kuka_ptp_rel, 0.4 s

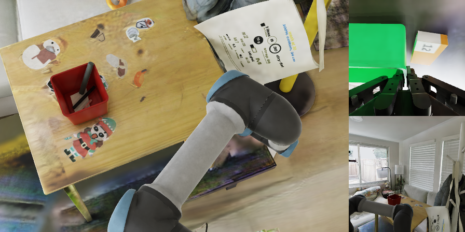R joints -230 5 66 -127 -51 33, 560 -213 74, 20 74 -64, -98 15 -13, 3. Camera -111 68 1744, 40 -10 -91, -25 -97 0

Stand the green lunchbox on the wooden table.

PTP_REL {A1 -7.39, A2 -5.90, A3 7.50, A4 0.34, A5 4.93, A6 3.48}
GRIP(0.1)
